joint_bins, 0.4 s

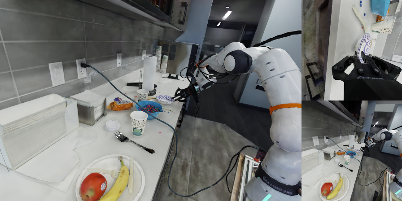R joints -29 42 -16 -91 77 118 -33, 646 -372 35, 65 42 -63, 54 34 77, 23. Camera 194 641 484, 51 -76 -40, -80 -59 11

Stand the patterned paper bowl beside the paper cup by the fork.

129 131 129 130 130 130 128 68
